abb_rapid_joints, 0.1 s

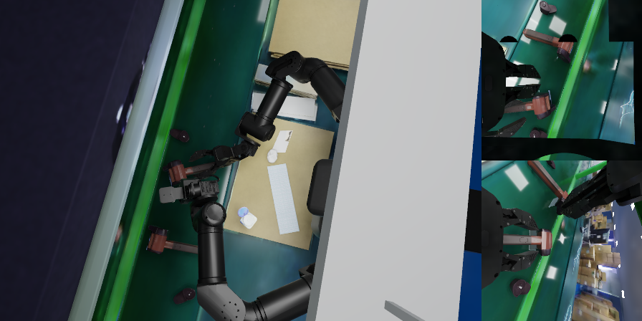R joints -68 -51 103 -116 -75 -4 -39, 527 -36 102, 78 45 -43, 50 -87 1, 59. L joints 73 148 70 -107 163 -9 77, 533 83 174, 36 13 -92, 34 -94 0, 16. Camera 297 104 1308, 4 -17 -98, -98 -22 0
T_ROB_R: MoveAbsJ [-67.7,-51.5,102.7,-116.1,-75.2,-3.6,-39.3], vmax, fine, tool0;
T_ROB_R: g_MoveTo 59.4;
T_ROB_L: MoveAbsJ [72.7,147.7,69.6,-106.7,163.3,-8.7,76.6], vmax, fine, tool0;
T_ROB_L: g_MoveTo 16.5;

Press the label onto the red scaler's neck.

T_ROB_R: MoveAbsJ [-68.1,-51.8,102.5,-116.7,-75.4,-3.3,-39.6], vmax, fine, tool0;
T_ROB_R: g_MoveTo 59.7;
T_ROB_L: g_MoveTo 17.0;
